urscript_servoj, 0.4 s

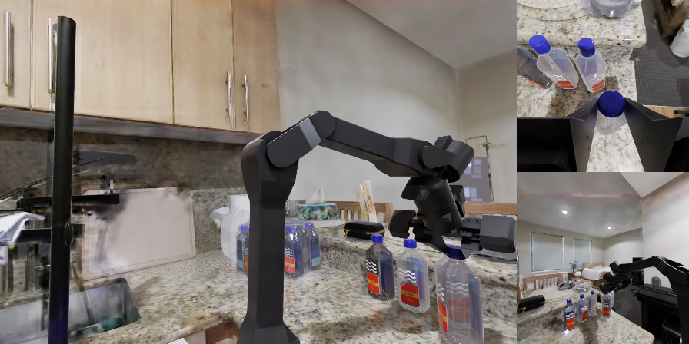R joints -15 94 79 -34 -13 -13, 440 -78 196, 67 5 -74, 6 -100 -1, 27. Camera -161 -269 344, 57 82 5, 82 -57 -4
servoj([-0.2583, 1.6430, 1.3856, -0.5981, -0.2186, -0.2287])
rq_move(176)

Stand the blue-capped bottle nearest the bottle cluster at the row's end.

servoj([-0.3195, 2.0071, 1.8441, -0.6999, -0.2515, -0.2689])
rq_move(198)
